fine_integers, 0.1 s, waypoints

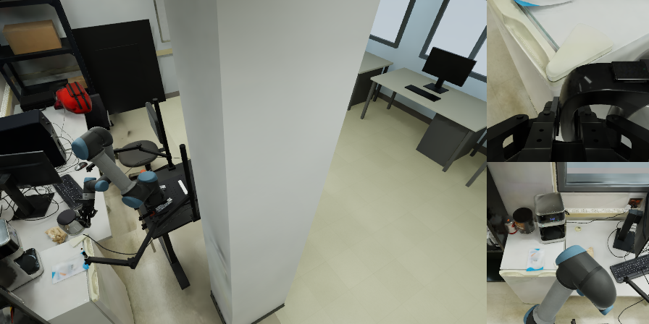R 460 -95 183, 40 59 -70, 82 -57 -1, 13. Camera 105 1412 1740, -38 -64 -67, -86 52 0
45950,-9528,18301,-23042,-11952,-9655,1297

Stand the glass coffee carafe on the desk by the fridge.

40396,-11141,13603,-21582,-12600,-10131,0
